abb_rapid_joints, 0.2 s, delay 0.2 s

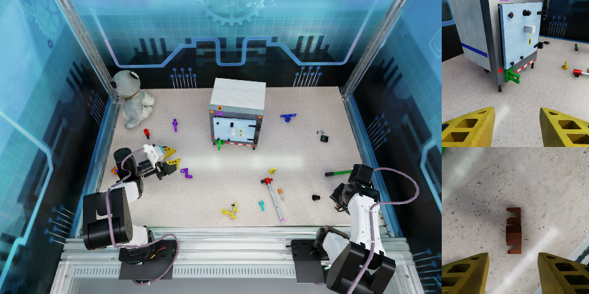R joints -26 54 29 -47 8 22, 158 -405 59, 21 -25 -94, -75 -66 1, 40. L joints 13 82 22 38 70 20, 307 212 149, 51 -85 -14, -86 -52 0, 38. Camera -151 34 984, 51 1 -86, 0 -100 -1
T_ROB_R: MoveAbsJ [-26.1,54.1,29.5,-47.4,7.8,21.7], vmax, fine, tool0;
T_ROB_R: g_MoveTo 39.5;
T_ROB_L: MoveAbsJ [12.9,81.7,22.1,37.7,70.2,20.2], vmax, fine, tool0;
T_ROB_L: g_MoveTo 38.0;

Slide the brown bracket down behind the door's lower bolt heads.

T_ROB_R: MoveAbsJ [-28.1,59.5,26.1,-38.6,7.4,19.7], vmax, fine, tool0;
T_ROB_R: g_MoveTo 40.0;
T_ROB_L: g_MoveTo 38.1;
